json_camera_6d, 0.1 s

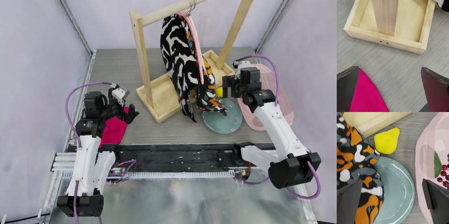R 315 -111 846, 4 -41 91, 99 -12 -9, 86. L -176 -26 813, 60 -40 69, 75 59 -31, 86. Camera 902, -1 -46 -89
{"right": {"position": [0.315, -0.111, 0.846], "rotation": [-0.148, -0.906, -0.398, 0.988, -0.121, -0.092], "gripper": 0.086}, "left": {"position": [-0.176, -0.026, 0.813], "rotation": [0.283, -0.706, -0.649, 0.749, 0.585, -0.309], "gripper": 0.086}}

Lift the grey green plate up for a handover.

{"right": {"position": [0.320, -0.103, 0.839], "rotation": [-0.176, -0.902, -0.394, 0.983, -0.141, -0.116], "gripper": 0.046}, "left": {"position": [-0.176, -0.026, 0.813], "rotation": [0.283, -0.706, -0.649, 0.749, 0.585, -0.309], "gripper": 0.086}}
